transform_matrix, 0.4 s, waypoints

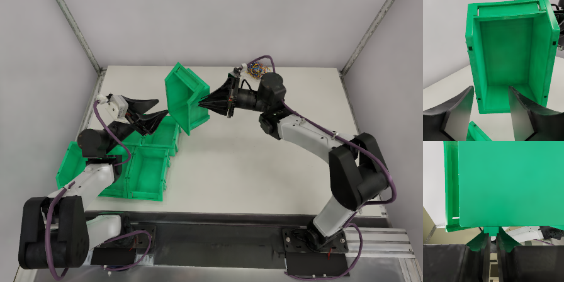R 318 51 311, 16 99 4, -11 6 -99, 9. L 320 183 280, 62 -74 26, -76 -65 -3, 46. Camera -115 16 851, 49 2 -87, 2 -100 -1
right matrix: 0.980 -0.113 0.165 0.318 -0.158 0.064 0.985 0.051 -0.122 -0.992 0.045 0.311; gripper: 0.009
left matrix: -0.192 -0.759 0.622 0.320 0.181 -0.651 -0.737 0.183 0.964 -0.029 0.263 0.280; gripper: 0.046

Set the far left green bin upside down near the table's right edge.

right matrix: 0.983 0.005 0.181 0.337 -0.177 -0.192 0.965 -0.029 0.040 -0.981 -0.188 0.290; gripper: 0.000
left matrix: 0.031 -0.694 0.719 0.310 0.092 -0.714 -0.694 0.235 0.995 0.088 0.041 0.240
